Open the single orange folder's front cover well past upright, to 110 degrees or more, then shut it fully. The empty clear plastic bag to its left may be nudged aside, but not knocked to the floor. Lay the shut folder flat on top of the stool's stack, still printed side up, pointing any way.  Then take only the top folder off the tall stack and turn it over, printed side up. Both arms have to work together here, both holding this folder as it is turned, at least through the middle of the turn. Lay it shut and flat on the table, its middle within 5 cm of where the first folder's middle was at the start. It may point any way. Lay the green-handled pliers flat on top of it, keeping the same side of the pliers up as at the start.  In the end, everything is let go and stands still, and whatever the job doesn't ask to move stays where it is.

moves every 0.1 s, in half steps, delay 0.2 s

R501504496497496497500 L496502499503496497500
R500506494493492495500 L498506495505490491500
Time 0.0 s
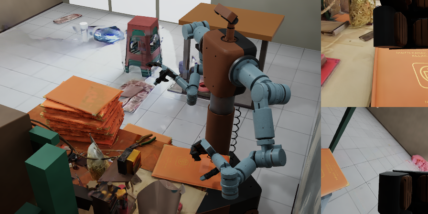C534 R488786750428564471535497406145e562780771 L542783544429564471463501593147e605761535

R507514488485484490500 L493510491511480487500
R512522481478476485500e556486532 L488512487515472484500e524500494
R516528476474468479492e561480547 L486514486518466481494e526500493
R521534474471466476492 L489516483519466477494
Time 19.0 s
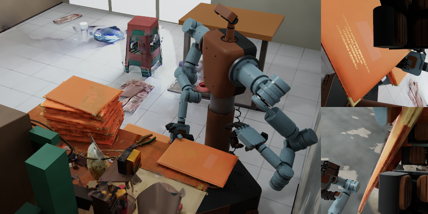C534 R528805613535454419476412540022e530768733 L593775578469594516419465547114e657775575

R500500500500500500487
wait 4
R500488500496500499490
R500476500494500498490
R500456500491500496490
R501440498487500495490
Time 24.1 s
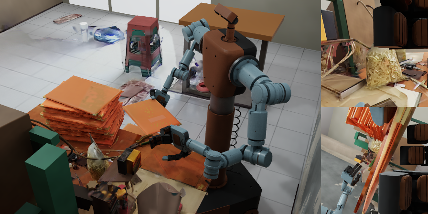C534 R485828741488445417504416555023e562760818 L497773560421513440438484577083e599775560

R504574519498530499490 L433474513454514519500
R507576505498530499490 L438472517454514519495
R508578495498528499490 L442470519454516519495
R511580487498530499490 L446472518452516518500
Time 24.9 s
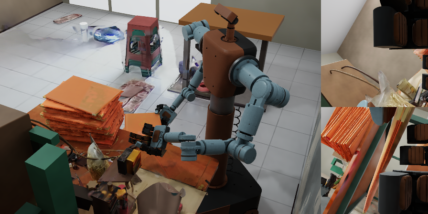C534 R490861745455446429525416549023e574778780 L470762567416453473456529585071e581762555

R499550491504510495490 L463476518453518516500
R500538496505504493490 L466478517454518515495
R496528499507502494490 L468480518454518515495
R499520502505502498487 L469480514454518515500
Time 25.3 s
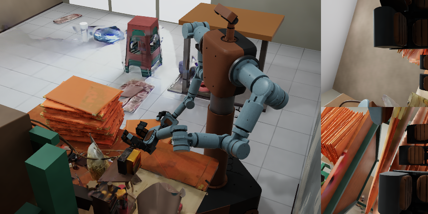C534 R491873743447449432527414544023e565782769 L462757571421438504462553576065e574755553

R498512499501500498488 L471482515453518512500
R499504497501500498488 L474480514457516512495
R500500500500500500488 L475480514461516513495
L481486512469514510500
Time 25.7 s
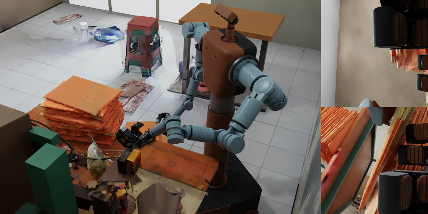C534 R490877743446452431525412541021e561783767 L455754574431438537465573558060e569748553

L486490510474510507500
L490492505483506504500
L494496504490504503500
L497498503
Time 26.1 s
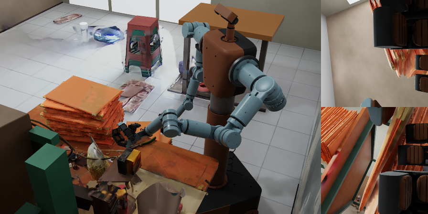C534 R490877743445451432525413542021e561783767 L452751577439444556464583544056e566743553

hold
hold
hold
R500500500500500500508
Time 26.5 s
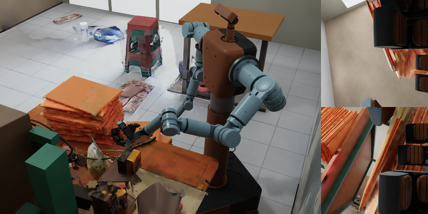C534 R490877743445451432525413542021e561783767 L451751577440445559464584542056e565742554

hold
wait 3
R501500503500500500514
R503500503500500500511
R511500506500500500517
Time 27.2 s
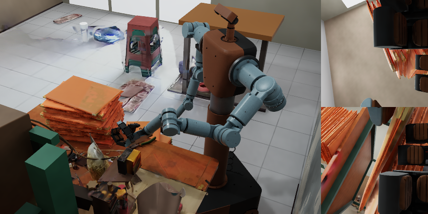C534 R490877743445451432525413542021e561783767 L451751577440445559464584542056e565742554

R514500509500500500512
R525502518501500498523
R535502526500500500519
R553500539502500501513
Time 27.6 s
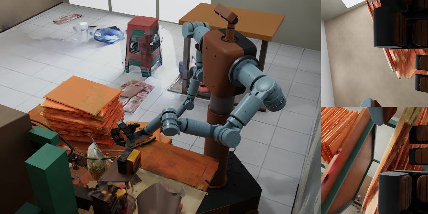C534 R492877744445451432525413542039e562783769 L451751577440445559464584542056e565742554

R568500547503498499505
R568478545
R561454538
R548416527
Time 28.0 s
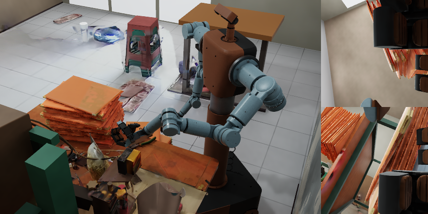C534 R503876753445452432525413541055e571780773 L451751577440445559464584542056e565742554

R535388515
R508390495500496504500
R485404477501490509500
R443426448503482514509
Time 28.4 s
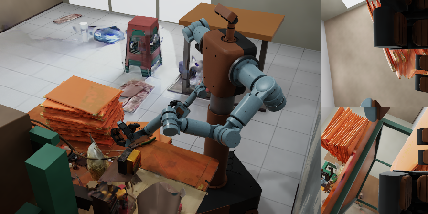C534 R511858758446452430525412541055e593770779 L451751577440445559464584542056e565742554

R412444428506476519509
R384450411506472524511
R373456405508468524508
R372448404509468527511
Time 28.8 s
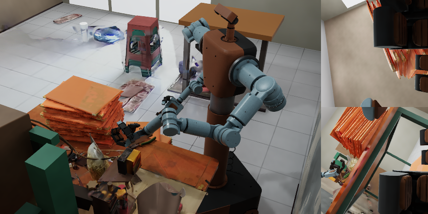C534 R498843745462449422528414542064e593769779 L451751577440445559464584542056e565742554

R375440408512470530508
R376428410516470532511
R376420415518470532509
R380410422520472533512
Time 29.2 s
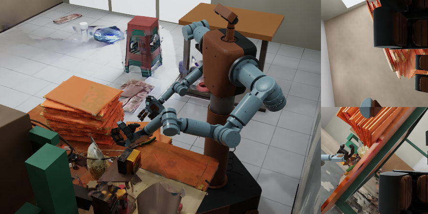C534 R471831725493451413536417543077e573778778 L451751577440445559464584542056e565742554

R382404428523472534509e368500516
R387392436527474536512e364486519
R391388444530476539509
R394378453530480539513
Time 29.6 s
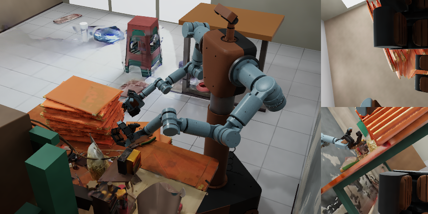C534 R446812708522468408547421539092e546780779 L451751577440445559464584542056e565742554

R397370461533484538510
R401364473533486538513
R406358484534488541509
R412352496535494539512
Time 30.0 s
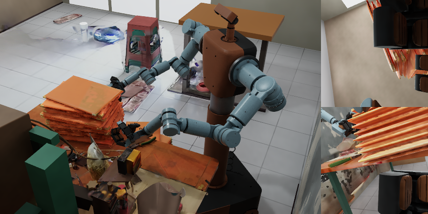C534 R424787698541499409563428529108e519771781 L451751577440445559464584542056e565742554

R419348506533498536509e406396516
R425348512533500536512e419394512
R429354518533502536509
R443398493521502523506
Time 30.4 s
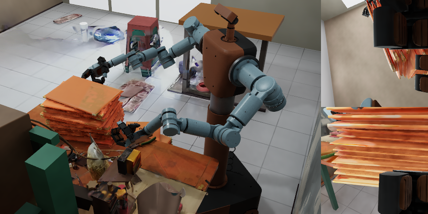C534 R406756697540534415580443515123e498753783 L451751577440445559464584542056e565742554

R453440472512502513500
R469478458506500507500
R478496457
R486506469
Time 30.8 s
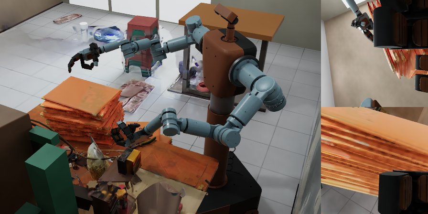C534 R394738695533552421589454506130e488739778 L451751577440445559464584542056e565742554

R492502482e499506468
R497502492e501508479
R500500494
hold
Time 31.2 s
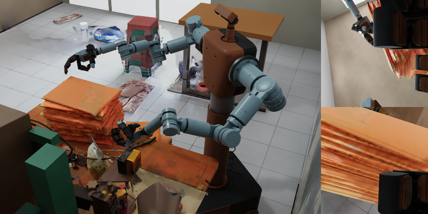C534 R391738689532553422589455506131e487738770 L451751577440445559464584542056e565742554

hold
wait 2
R499498504494500498500
R499498504489502496500
R496494509478504490500
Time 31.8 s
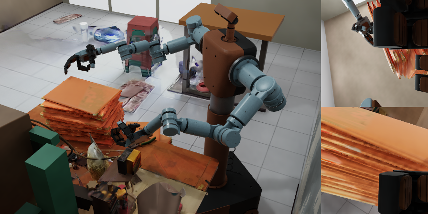C534 R391738689533552421589455507131e487738769 L451751577440445559464584542056e565742554

R495492513471506487500
R496504511474506490500
R499516508481504493500
R507526498491500495500
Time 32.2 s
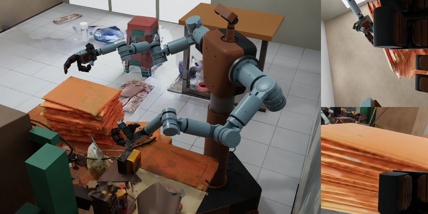C534 R390736691533536413586450512131e489741770 L451751577440445559464584542056e565742554

R514528490
R524516481e515530489
R533506476e516530487
R535500470
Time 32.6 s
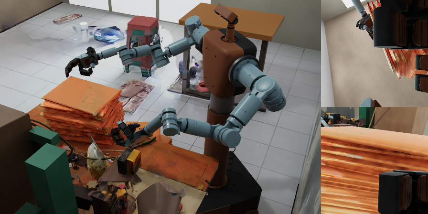C534 R392741691533530410584448514131e491746769 L451751577440445559464584542056e565742554

R534500472
R533500470
R530500466
R529500464
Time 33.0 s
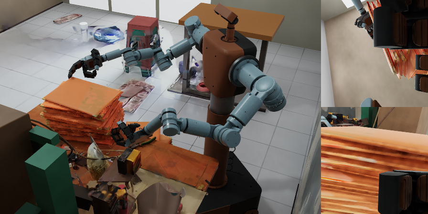C534 R399742685533530410584448514135e494751767 L451751577440445559464584542056e565742554

R528500466
R530500466
R530502466
R529502464
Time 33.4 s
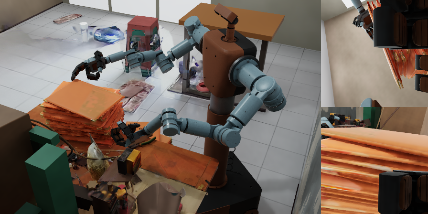C534 R404741679533529410584448514134e496753763 L451751577440445559464584542056e565742554

R529500464
R528500466
R527500468
R520500475
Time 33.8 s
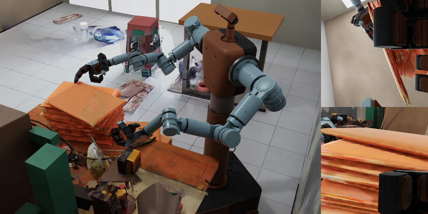C534 R410741672533529410584448514135e497755760 L451751577440445559464584542056e565742554

R513500483
R503494499
R496488511
R488478525
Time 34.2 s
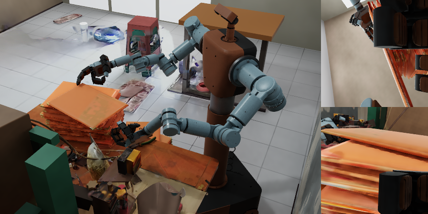C534 R414741667533529410584448514134e499755757 L451751577440445559464584542056e565742554

R483470534
R485474529
R490480520e497498503
R496490509e501502496
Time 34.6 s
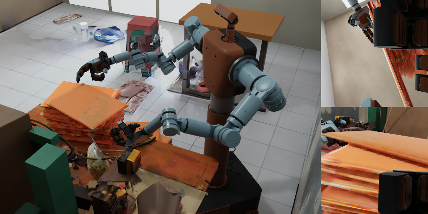C534 R412737672534529410584448515133e497754759 L451751577440445559464584542056e565742554

hold
hold
hold
hold
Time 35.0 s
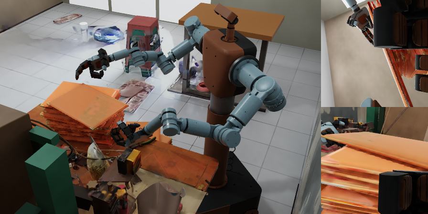C534 R411736674533529410584448514133e497754760 L451751577440445559464584542056e565742554

R504500512 L500500511500496500500
R510500525 L498500523500490500500
R519498556500502500484 L498502551499482502500
R529496582500502500484 L498504572497476501500
R537496606500500500481 L497504587496474500500
R542494621500500500484 L496502588497472503500
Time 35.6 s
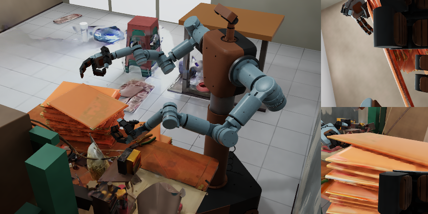C534 R414734682533529410584448514118e498756767 L450751583434445551459583537056e564744559

R542492625499500502480 L492500589497476503500
R541492623499500502486 L487500585497478501500
R525468597492498510487 L474498563500488500493
R510444574486496520492 L461498545500498500493
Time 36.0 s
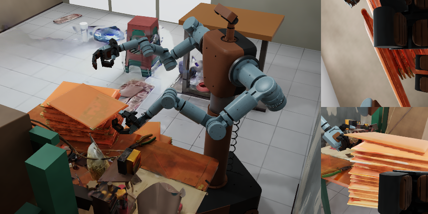C534 R423733707533529410585449515084e505760787 L449752600425445536451584526057e560745574

R493416542477492532495 L467500524500498500495
R478394519469488542500 L478498519
R483392511468486546500 L486498510
R493396512467486547500 L492498505
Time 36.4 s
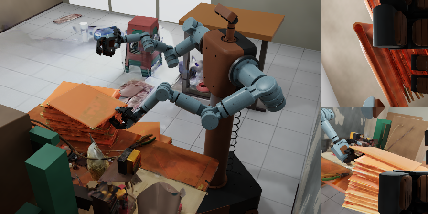C534 R425717720533523408592469526071e511761797 L443753609423446534451584523045e556739585

R509408516469484548500 L497500501500500500460
R523420519471482549500 L500500500500500500460
R536440522473480550495 L500500500500500500486e502508511
R549456523473480550495 L500500500500500500486e503508514
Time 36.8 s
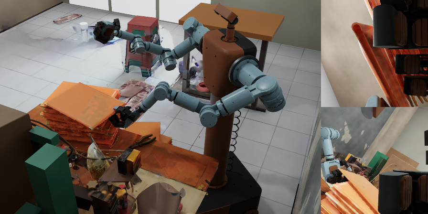C534 R425696722538514409591512540071e507762789 L441752610423446534451584523023e555737587

R562478521475478548500 L500500500500500500486
R574492519477476549500
R583514518478476547496 L500490500501500503490
R591530519478474547500 L500480500
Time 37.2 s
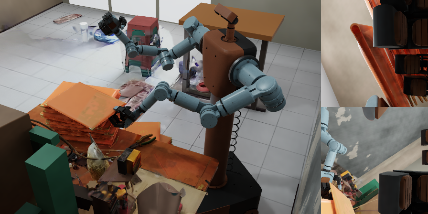C534 R438688727548513413571552547063e503760784 L441752610423446534451584523023e555738588

R595548519478470547500 L500460500503500508490
R600558519479470545500 L498444499504500512490
R590562517481472540500 L498456499503500510487
R581564518482474536500 L499472497502500505491
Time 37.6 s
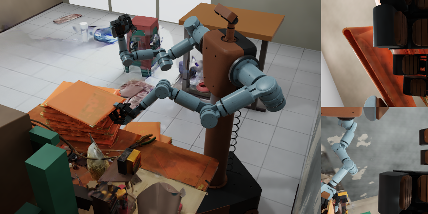C534 R459695732560519422536581547060e499757777 L441746611426442533448581525019e555738588

R565554514485480529495 L501486498501500503493
R551544511489482524495 L501494498499500502493e503508514
R534528506492488514500 L499500497500500500493e503508514
R518514503495494509500 L499500497
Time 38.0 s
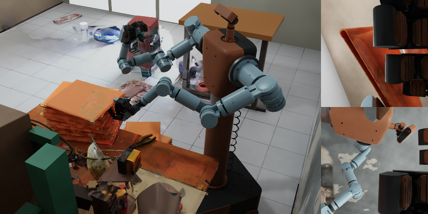C534 R476708736567526431506592540056e496755768 L441741610428439533445579526012e555738587

R510508502
hold
hold
hold
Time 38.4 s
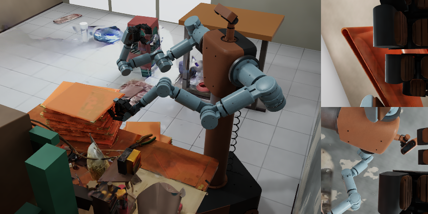C534 R480711737569528433498593537054e496754765 L441741610428439532445579526012e555738588

hold
hold
L501504503
L503506503498498499493
L507514509497496497493
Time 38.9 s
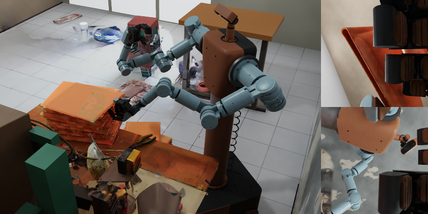C534 R480711737569528433498593537054e496754765 L441741610428439532445579526012e556739589

L510520512498496495493
L511524515498494495493
L513526518498492495493
L512526519498494493494
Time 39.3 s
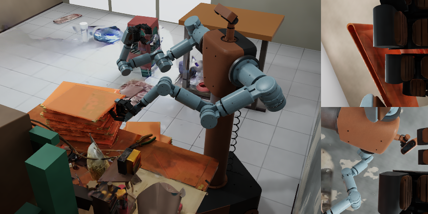C534 R480711737569528433498593537054e496754765 L442744611425441530445580524011e556739591

L511526517498496493494
L510520512498496495514
L507516509
L504508506498500499512
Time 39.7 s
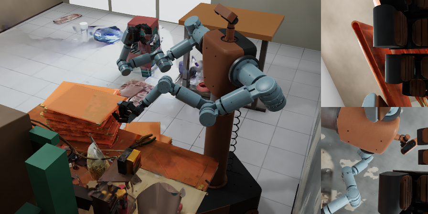C534 R480711737569528433498593537054e496754765 L445749614421445527448583520010e556739595

L501504503
L500502500500500500516
L500500500500500500516
L500500500500500500507
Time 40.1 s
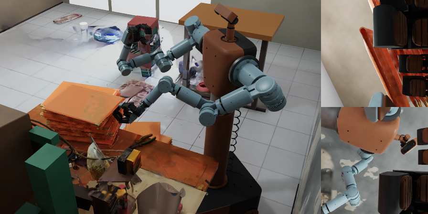C534 R480711737569528433498593537054e496754765 L445751615421445527449584519024e557739596

hold
hold
hold
L500500500500500500513
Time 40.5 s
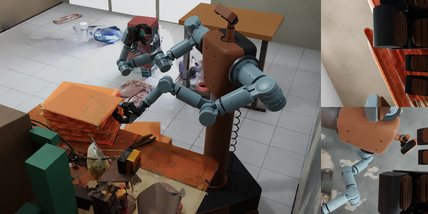C534 R480711737569528433498593537054e496754765 L445751615421445527449584519032e557739596

L500500500500500500513
L500500500500500500506
hold
hold
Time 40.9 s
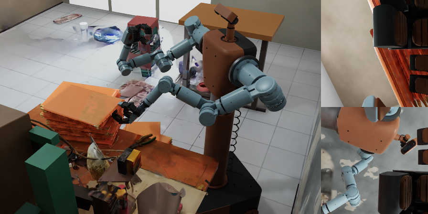C534 R480711737569528433498593537054e496754765 L445751615421445527449584519043e557739596

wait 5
L500500504499502497500
L502500507498506495500
L503500516497514490500
L504502523497522486500
L504500523495524485500
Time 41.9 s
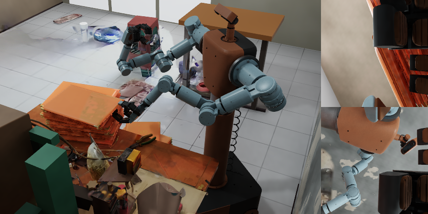C534 R480711737569528433498593537054e496754765 L446751618421448532452585520043e556738596

L502500522493522485500
L500500523495520485500
L497498525496520488500
L488498521497512492495
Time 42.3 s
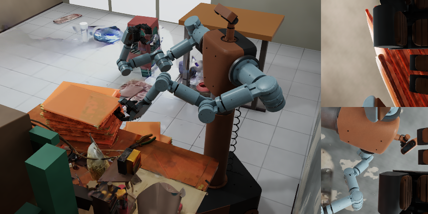C534 R480711737569528433498593537054e496754765 L447752623422459548466591523044e554733595

L479498516499504497495
L484498513
L490498509
L494500504500500500461
